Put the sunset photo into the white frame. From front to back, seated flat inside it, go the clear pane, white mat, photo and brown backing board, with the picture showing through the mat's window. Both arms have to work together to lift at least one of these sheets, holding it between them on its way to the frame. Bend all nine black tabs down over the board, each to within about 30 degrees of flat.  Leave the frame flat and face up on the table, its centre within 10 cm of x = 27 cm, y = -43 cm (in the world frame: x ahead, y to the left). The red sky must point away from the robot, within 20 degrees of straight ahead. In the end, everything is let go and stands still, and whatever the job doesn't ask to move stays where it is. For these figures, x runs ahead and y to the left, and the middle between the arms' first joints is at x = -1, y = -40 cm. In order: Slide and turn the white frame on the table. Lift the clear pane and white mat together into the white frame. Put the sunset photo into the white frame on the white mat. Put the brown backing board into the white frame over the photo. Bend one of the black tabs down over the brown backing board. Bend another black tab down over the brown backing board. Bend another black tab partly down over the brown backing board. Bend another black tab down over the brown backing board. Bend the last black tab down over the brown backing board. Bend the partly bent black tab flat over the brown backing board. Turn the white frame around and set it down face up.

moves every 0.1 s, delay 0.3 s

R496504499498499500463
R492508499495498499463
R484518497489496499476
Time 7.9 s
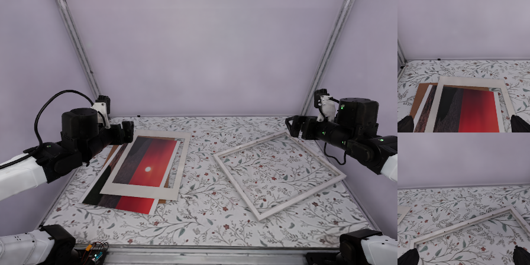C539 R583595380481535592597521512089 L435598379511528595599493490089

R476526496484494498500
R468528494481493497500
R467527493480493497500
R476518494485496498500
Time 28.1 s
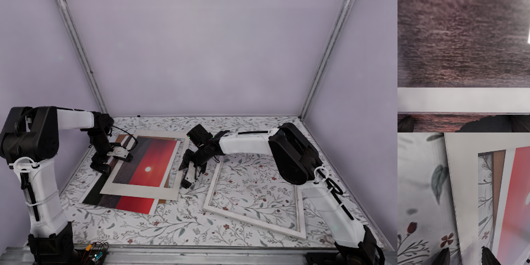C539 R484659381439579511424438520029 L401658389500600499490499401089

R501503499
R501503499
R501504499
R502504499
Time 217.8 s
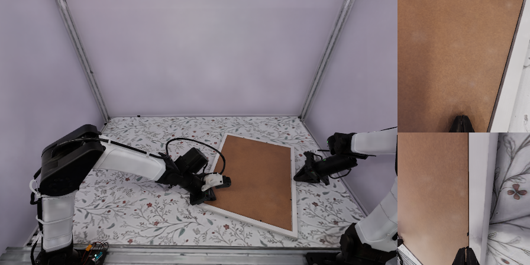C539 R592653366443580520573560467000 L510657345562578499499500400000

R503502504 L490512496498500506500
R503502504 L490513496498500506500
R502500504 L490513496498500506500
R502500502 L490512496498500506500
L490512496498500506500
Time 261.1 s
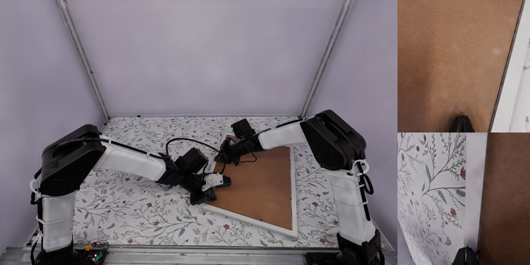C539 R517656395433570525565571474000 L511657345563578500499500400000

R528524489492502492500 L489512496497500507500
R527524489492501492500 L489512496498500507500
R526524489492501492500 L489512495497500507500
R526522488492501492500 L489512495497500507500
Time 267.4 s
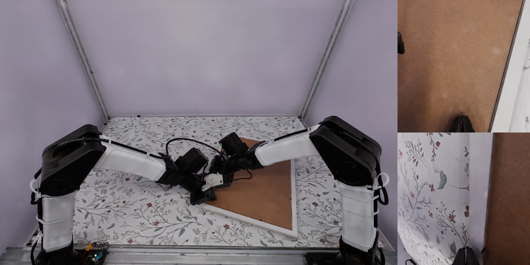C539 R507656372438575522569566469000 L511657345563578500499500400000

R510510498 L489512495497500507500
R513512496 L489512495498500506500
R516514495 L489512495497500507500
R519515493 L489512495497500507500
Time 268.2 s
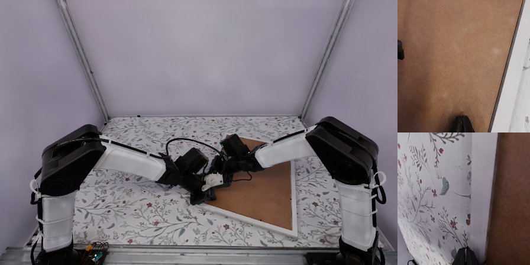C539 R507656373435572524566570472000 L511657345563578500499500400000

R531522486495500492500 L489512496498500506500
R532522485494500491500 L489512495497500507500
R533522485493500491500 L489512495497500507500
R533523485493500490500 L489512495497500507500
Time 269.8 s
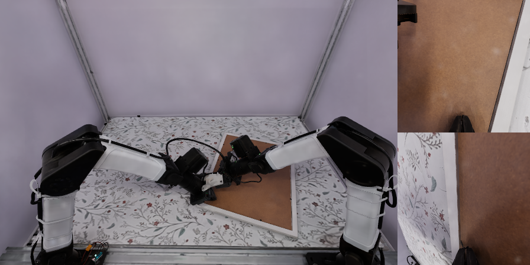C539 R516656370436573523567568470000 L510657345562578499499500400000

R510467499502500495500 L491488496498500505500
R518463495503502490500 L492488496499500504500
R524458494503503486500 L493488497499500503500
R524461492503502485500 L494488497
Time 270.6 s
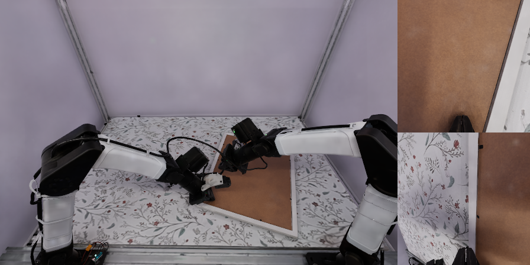C539 R519637371446579528573561469000 L509657345559581498500498400000

R539466485504503475500 L504488502
R536471487503502477500 L508489503502501496500
R538468486504502476500 L510488504503501495500
R542468485505502474500 L510489504503501494500
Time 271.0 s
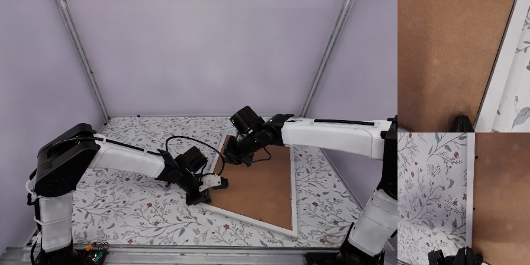C539 R524627369461586532581549468000 L505657343554584497501496400000

R539472486504501476500 L509489504502501495500
R539469486505501475500 L509490504502500495500
R541472486505501475500 L509490504502501495500
R539474487505501476500 L509490503502501495500
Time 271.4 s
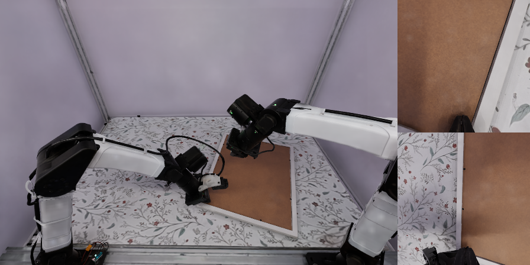C539 R529617368476589538588536469000 L505657343553585496501495400000

R537479489504500477500 L508490504502501495500
R535485490502500478500 L507492502502501496500
R532488492502500479500 L505495501501501497500
R528492493501500481500 L503498499
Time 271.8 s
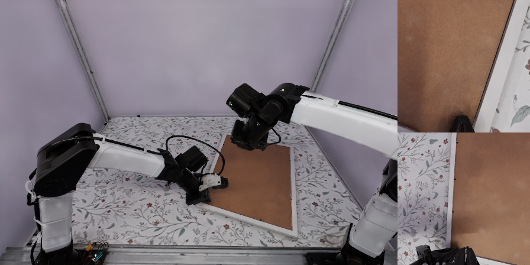C539 R534607365490589544592525471000 L506656344555584497501496400000

R525495493501499483500
R522497494500499485500 L500502499
R521496495500499486500 L499502499
R519495495501499487500 L499502499
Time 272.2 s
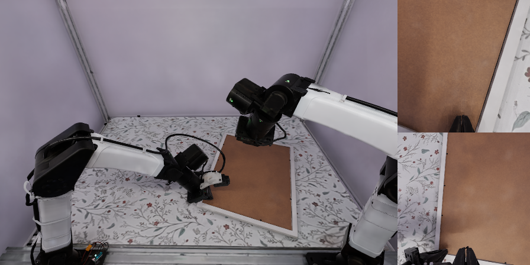C539 R538603364499588547594517471000 L507654344557582498501498400000

R519495495501499487500 L499502499
R518496495501499488500 L499502499
R516497496500500489500 L499502500
R515500497499500490500 L499502500
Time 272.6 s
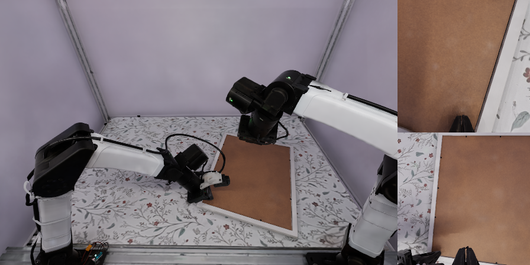C539 R541601363505587549595511471000 L507654344557582498500497400000

R513502498499500491500 L499502500
R513503497499500492500
R513502497499500492500 L499502499
R511502497499499494500 L499502499
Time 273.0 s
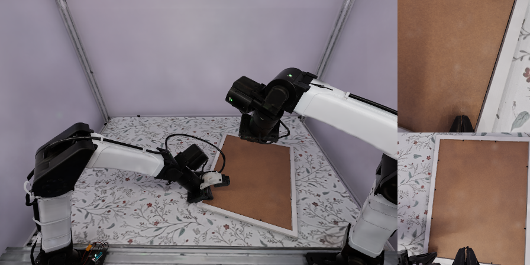C539 R542599363507587549596508472000 L507654344557582498500498400000

R508502498499499495500 L499502500
R504501499 L499502500
R503501499 L499502500
R501501500
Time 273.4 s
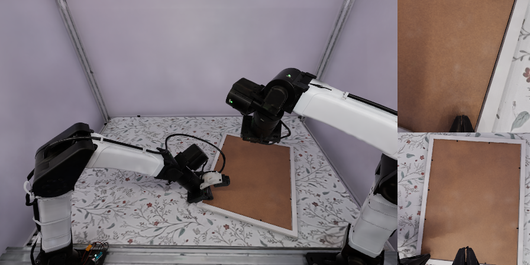C539 R544600363512586549596503472000 L507654344557582498500498400000

hold
hold
hold
R504505501497500501500 L499504500500499501500
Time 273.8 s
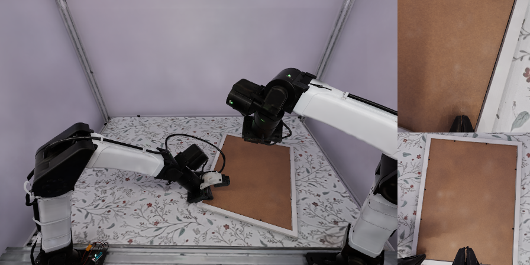C539 R545600362513586549596501472000 L507654344557582498500498400000

R509509501494500502500 L498506500500498501500
R521518502488500504500 L498509500
R529523502482501508500 L497512501500497501500
R521515500486500509500 L497512501500497501500
R518513498486498513500 L496516501499497501500
R516515497486496516500 L494520500499497502500
R514516496487496515500 L493521499499497503500
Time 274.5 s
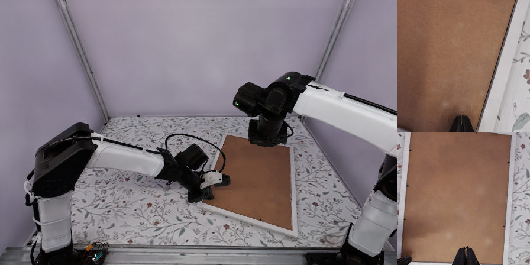C539 R553606364517591537595495469000 L508654344558581498500498400000

R518518500488497517500 L493522498498497503500
R514519500489496520500 L493523499498497504500
R511519499491496520500 L493523499498497504500
R514520502493497521500 L493522499498497504500
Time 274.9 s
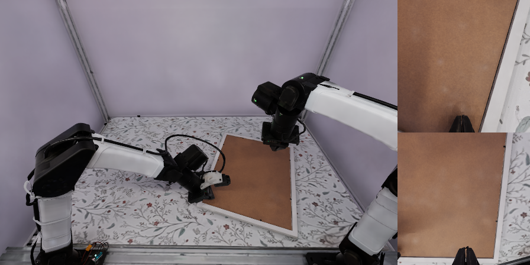C539 R562612365511597523595497468000 L509654345560580499500499400000

R512521503496496523500 L492521499498497504500
R509520503497495523500 L492520498498497503500
R510521505499496524500 L492519498498497504500
R509522508502496525500 L492518498498497504500
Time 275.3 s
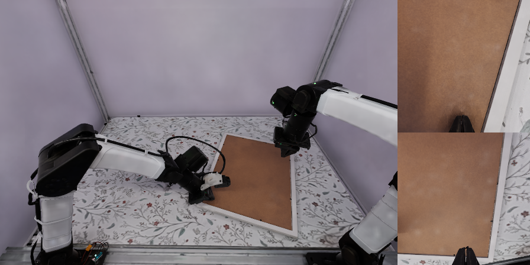C539 R572622364498599510594506466000 L509656345560580499500499400000

R508522507503496525500 L493517498498497504500
R508522508506497525500 L493517499498497504500
R509521511509497526500 L493516499498497504500
R508520511510497524500 L493515499498497503500
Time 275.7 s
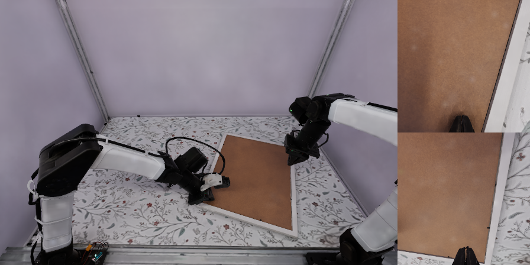C539 R580631364484599504592517464000 L509657345560580499500499400000

R508520513512498524500 L492515498498498504500
R505518514514498522500 L491514497498498504500
R503518513513498521500 L490514496498499505500
R501515512511498519500 L490514496498499506500
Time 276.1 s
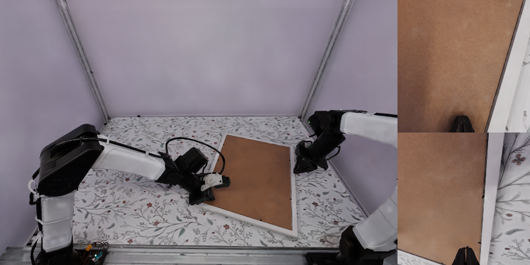C539 R589642364466594506585534461000 L509657345561579500501499400000

R499511513510498517500 L489514496498499506500
R497508512510498515500 L489514495498500506500
R495506510509498513500 L490514496498500506500
R494504508507498512500 L490513496498500506500
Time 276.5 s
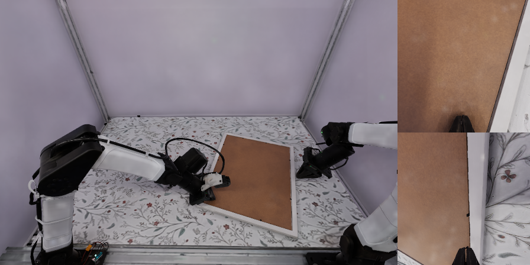C539 R593648365456589512581545462000 L510657345562578501502499400000

R494502508507499511500 L490513496498500506500
R495502507506499511500 L491513496498500506500
R494500505505500510500 L491512496498500506500
R493500505504500509500 L491512496498500506500
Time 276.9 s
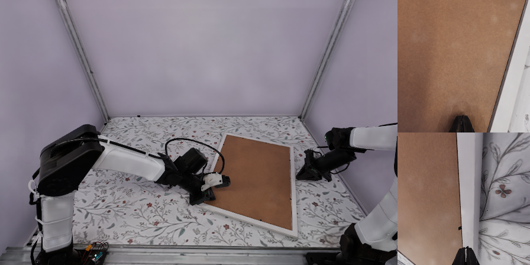C539 R595652366450585515578552465000 L510657345562578501502500400000

R492500504504500509500 L491512496498500506500
R492499504504500508500 L491512496498500506500
R492498503503500508500 L491512496498500506500
R492496503503500508500 L491512496498500506500
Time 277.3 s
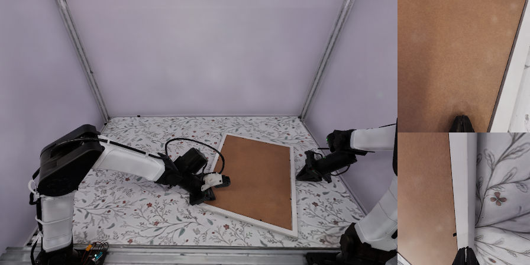C539 R595654367449584517577554466000 L510657345562578501502500400000

R492495503503500508500 L491512496498500506500
R492495503503500508500 L491512496498500506500
R492495503503500508500 L491512496498500506500
R493496503502500507500 L491512496498500506500
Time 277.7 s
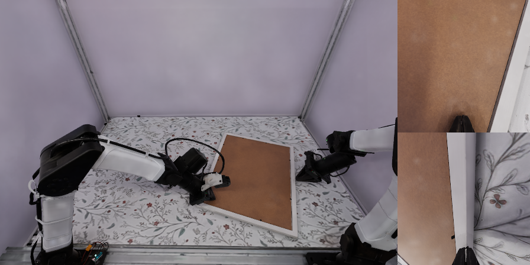C539 R595655367449584517577554466000 L510657345562578501502500400000

R494497502502500506500 L491512496498500506500
R495497501501500504500 L491512496498500506500
R497498501 L491512496498500506500
R499498500 L491512496498500506500
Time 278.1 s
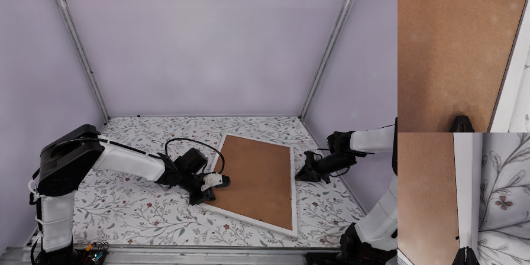C539 R594654367445581518574558467000 L510657345562578501502500400000

L491512496498500506500
L491512496498500506500
L491512496498500506500
R501503502 L491512496498500506500
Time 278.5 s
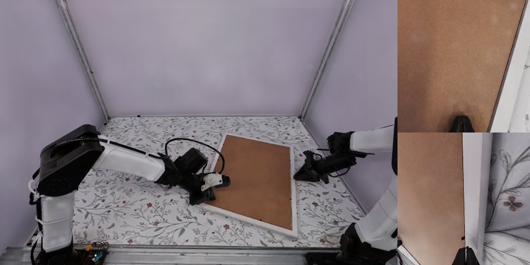C539 R593654367443580519573560468000 L510657345562578501502500400000

R502506503 L491512496498500506500
R502506503 L491512496498500506500
R502508502 L491512496498500506500
R502509501 L491512496498500506500
R501509500 L491512496498500506500
R501510498 L491512496498500506500
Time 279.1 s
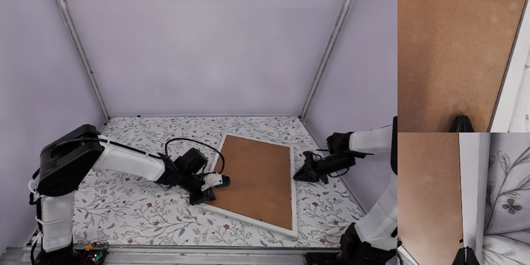C539 R593655368442580519573560467000 L510657345562578501502500400000

R501511498 L491512496498500506500
R501511497 L491512496498500506500
R502511497 L491512496498500506500
R503510496498500497500 L491512496498500506500
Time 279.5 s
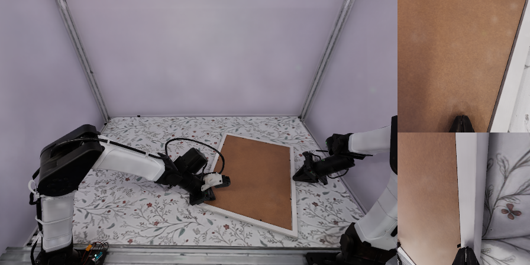C539 R593656368442579520572561468000 L510657345562578501502500400000

R504510496498500497500 L491512496498500506500
R504511496498500496500 L491512496498500506500
R504511496497500496500 L491512496498500506500
R504510496497500496500 L491512496498500506500
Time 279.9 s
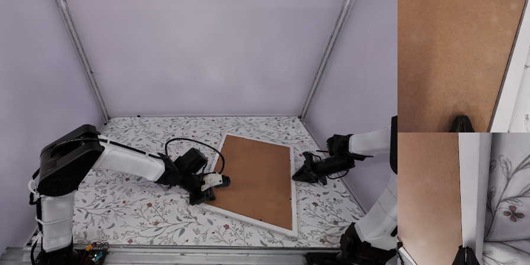C539 R593656368441578521571563469000 L510657345562578501502500400000

R504510496497500496500 L491512496498500506500
R504510496497500496500 L491512496498500506500
R504509496497500496500 L491512496498500506500
R504510496497500496500 L491512496498500506500
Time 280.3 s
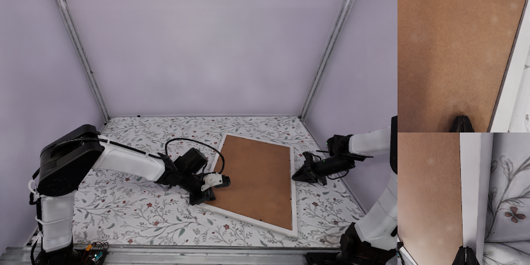C539 R593656369440577522570564469000 L510657345562578501502500400000

R504509496497500496500 L491512496498500506500
R504509496497500496500 L491512496498500506500
R504510496497500496500 L491512496498500506500
R503511497497500496500 L491512496498500506500
R503513498497500496500 L491512496498500506500
R501513500497500496500 L491512496498500506500
R500514501497500496500 L491512496498500506500
R499514500497500495500 L491512496498500506500
R498514500496500494500 L491512496498500506500
R497514500496500494500 L491512496498500506500
R496514500496500494500 L491512496498500506500
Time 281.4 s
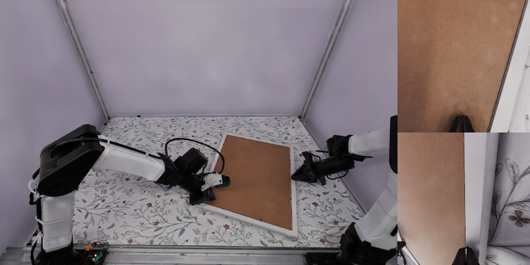C539 R592656369438575522569566470000 L510657345562578501502500400000

R496514499496500494500 L491512496498500506500
R496514499496500494500 L491512496498500506500
R495514499496499494500 L491512496498500506500
R495514498496500494500 L491512496498500506500
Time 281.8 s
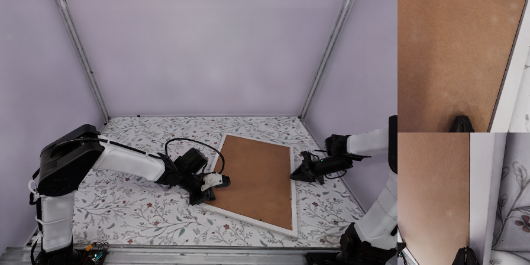C539 R591656370439576523569565469000 L510657345562578501502500400000

R496514497495500495500 L491512496498500506500
R498512497495501495500 L491512496498500506500
R498512496495502494500 L491512496498500506500
R497511497495501494500 L491512496498500506500
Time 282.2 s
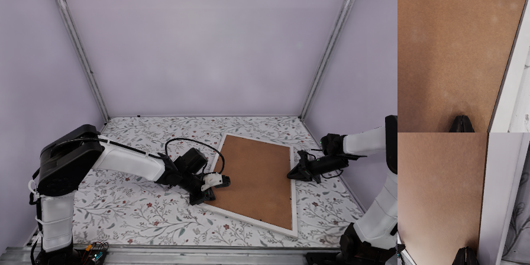C539 R588656371438575523570566472000 L510657345562578501502500400000

R496509498495501494500 L491512496498500506500
R497507497495501495500 L491512496498500506500
R498503499494501495500 L491510496498500506500
R499498500495501495500 L491508496498500506500
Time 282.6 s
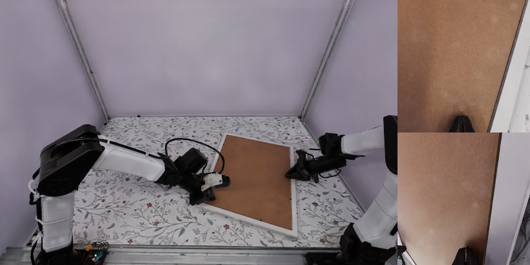C539 R587656372439575523570566472000 L510657345562578501502500400000

R500492500495501495500 L491504496498500506500
R501485501496502495500 L491500496498500506500
R502479501496502496500 L491495496498500506500
R501472502498502497500 L491491496498500506500
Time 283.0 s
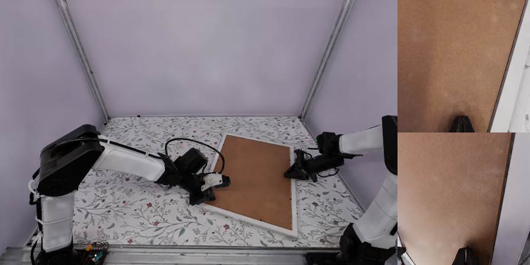C539 R586656373440577522571564471000 L510657345562578501502500400000

R497467503499501496500 L491490496498500505500
R493464503500500494500 L492488497498500504500
R486457501498499490500 L493488497499500503500
R481452498497499486500 L494488497
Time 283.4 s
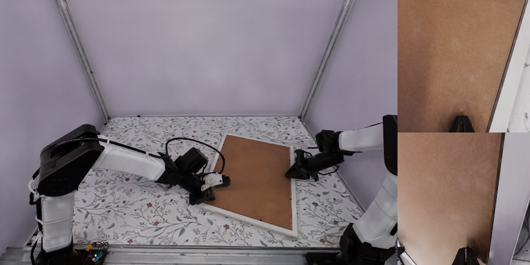C539 R587654372443580518573560467000 L509657345560580500502499400000

R484456497497500487500 L496488498
R483456494497502485500 L497488498
R484458491496503483500 L497488498
R484461491496504483500 L497487499
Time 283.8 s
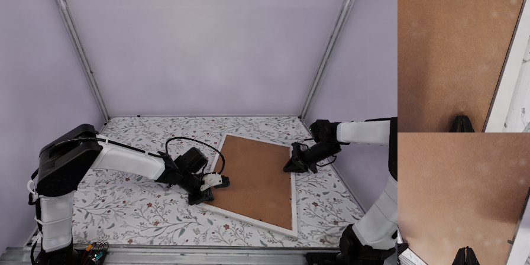C539 R582646372449584515579553470000 L508657345559581500502498400000

R481457491499504481500 L498488499
R482456490501505479500 L500488500
R485460491502505481500 L502488501
R485458491505506481500 L505488502
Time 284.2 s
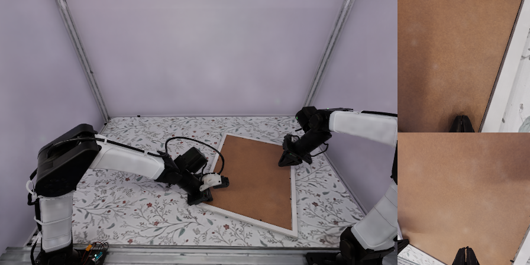C539 R574636371463592511588539472000 L507657344557582499503497400000

R486458491507507481500 L507488503502501496500
R488461492507507483500 L509489504502501495500
R485458493510507483500 L509489504502500495500
R486459493512508483500 L509489504502500495500
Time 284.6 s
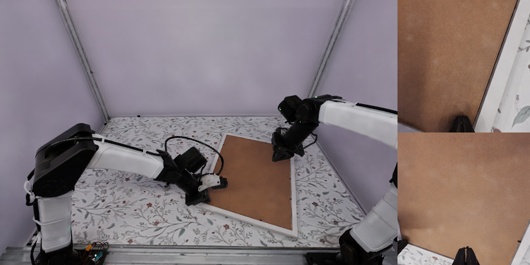C539 R565628368480597512594523474000 L505657343554584498503496400000

R489464494511508484500 L509490504502500495500
R486464494513507485500 L509490504502501495500
R490465496514508486500 L508490504502500496500
R490466497515508487500 L508490504502500496500
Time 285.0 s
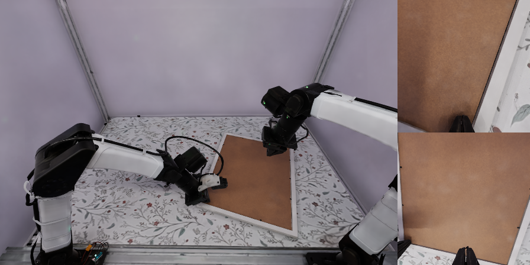C539 R557618366491598520596514476000 L505657343554584498503496400000

R491467497516507490500 L507492503501500496500
R497470499515508492500 L504496501
R500473500514507493500
R500474502512507494500
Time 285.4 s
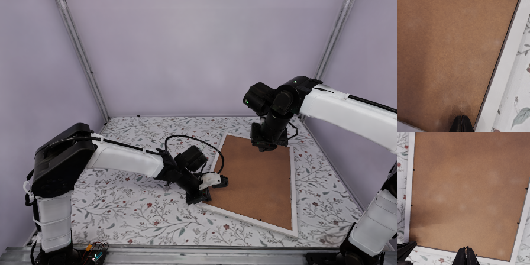C539 R550611364501595530597506477000 L506655344556583499503497400000

R500477502511506495500 L499502498
R501480502510505496500 L498502498
R502481501509504497500 L498503498
R501480501509504498500 L498503499
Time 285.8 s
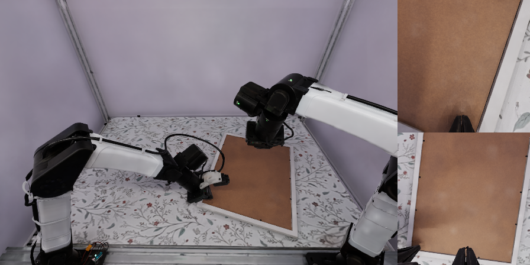C539 R547607363507592538597502475000 L507654345558582500503498400000

R500478502510504498500 L498503499
R499479502510504498500 L498503499
R502482502508504498500 L498503499
R504484502507504499500 L498503499
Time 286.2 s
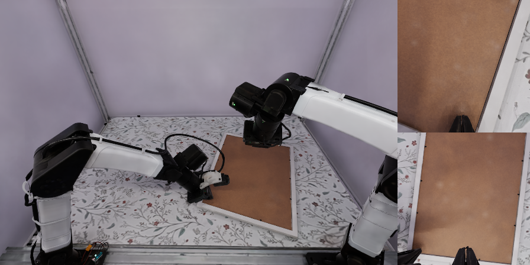C539 R545605362510590542597501475000 L507654344558582500503498400000

R505486503506504499500 L498503499
R505486502506503500500 L498503499
R505486502506503500500 L498502499
R504486502505503500500 L498503499
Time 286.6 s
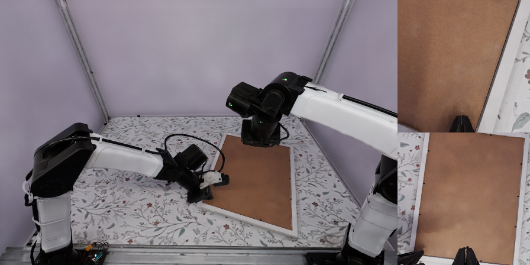C539 R544603362511589545597501474000 L507654344558582499502498400000

R504487502505502500500 L498503499
R503489501504502500500 L498502499
R503495500 L498502499
R502497499 L498502499
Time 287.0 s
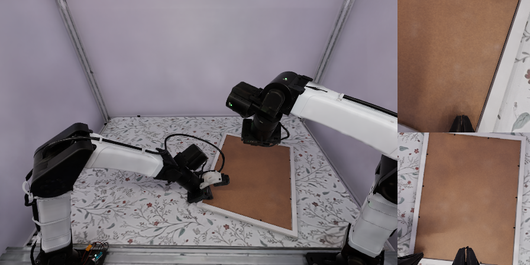C539 R545601363512587547596501473000 L507654344558582499503497400000

R501497499 L498502499
R500498500 L498502499
hold
hold
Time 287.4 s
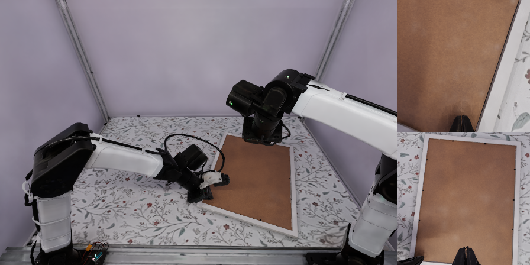C539 R545601363514586548596500471000 L507654344558582499503497400000

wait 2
R499499499500499501536 L500498500
R500499499500499501536 L500495500
R500499499500499501528 L500489500
L501482501
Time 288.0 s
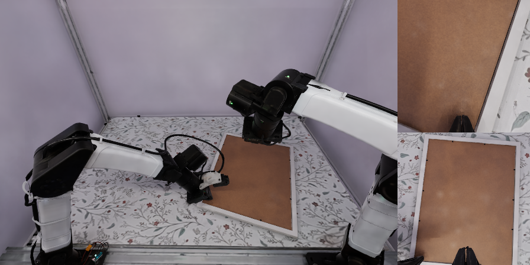C539 R545600363514586549596500471007 L507654344557582499503497400000

L502475502501499499500
R498503500 L504469502501497497500
R498503501 L503468502500492494500
R498503500 L501471501499487492500
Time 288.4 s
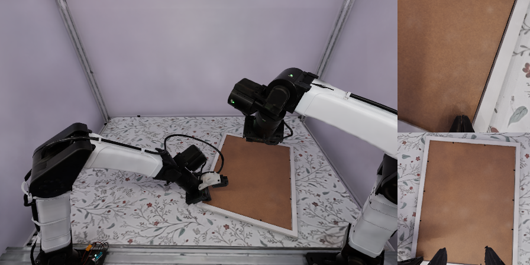C539 R546599363513586549596502471035 L505654343555583498503496400000

R499503500 L497478500498481489500
R499503500 L493487498497477489500
R499503500 L493492498495474487500
R499503500 L497489501495473485500
